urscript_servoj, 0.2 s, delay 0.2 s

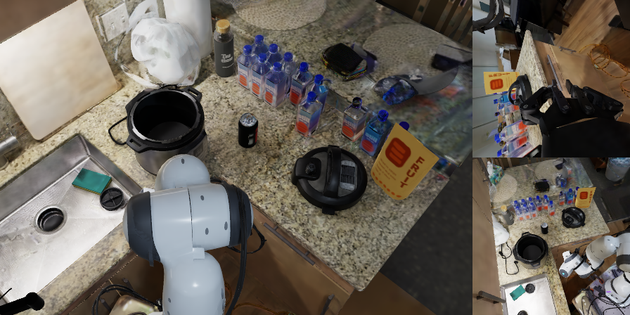R joints -2 14 30 -147 -71 114 61, 398 17 164, 25 -78 -57, -33 49 -81, 30. Camera -153 -152 1422, 53 18 -83, 31 -95 -1
servoj([-0.0274, 0.2506, 0.5178, -2.5610, -1.2359, 1.9945, 1.0644])
rq_move(166)

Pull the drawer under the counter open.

servoj([0.0725, 0.5469, 0.4006, -2.4500, -1.5246, 1.7880, 1.2373])
rq_move(167)
